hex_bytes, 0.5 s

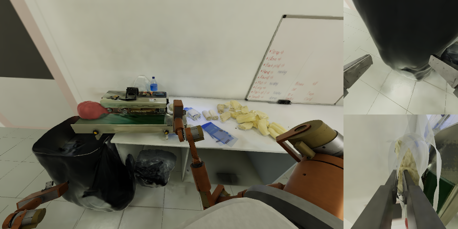R 38 363 601, -3 12 99, 0 99 -12, 5. L -673 775 314, -31 65 69, 92 0 40, 84. Base. Head -23 34. Camera 691, 2 57 82, 100 -3 0

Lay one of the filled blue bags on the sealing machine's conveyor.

10D86D78887B6977DCFFF800800800800800800000800800800800800
